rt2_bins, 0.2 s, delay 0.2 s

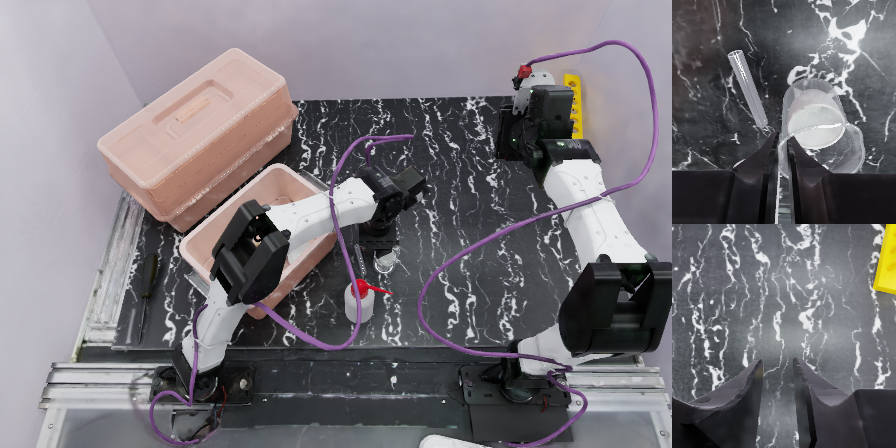R 428 -302 226, 81 1 -59, 0 -100 -1, 23. L 267 -42 63, 24 1 -97, 1 -100 -1, 8. Camera -176 11 941, 50 3 -86, 1 -100 -3

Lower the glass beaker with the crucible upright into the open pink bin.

0 128 128 128 128 128 128 191 129 127 153 127 127 128 253
